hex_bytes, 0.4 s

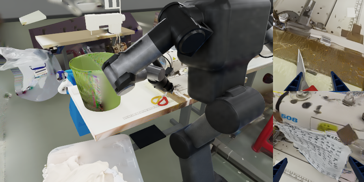R 523 400 1158, -67 60 44, 57 2 82, 101. L 195 575 979, 45 71 55, 81 -5 -59, 42. Camera 620, 0 50 86, 100 0 0

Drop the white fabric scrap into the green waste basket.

800800800800800800000C4AB6AC3B70A82A94D94D
